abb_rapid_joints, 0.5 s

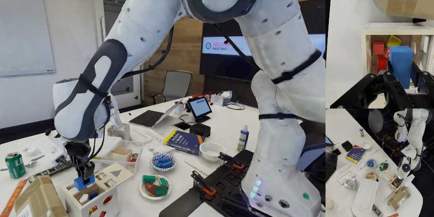R joints 58 37 -16 -113 15 147 115, 450 413 194, 0 -1 -100, 99 13 0, 30. Camera -97 557 635, 69 -65 -33, -68 -74 3
MoveAbsJ [58.5,37.1,-15.6,-112.5,15.5,146.8,114.6], vmax, fine, tool0;
g_MoveTo 29.7;

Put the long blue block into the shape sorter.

MoveAbsJ [58.2,37.6,-15.4,-112.1,15.6,147.0,114.6], vmax, fine, tool0;
g_MoveTo 0.0;
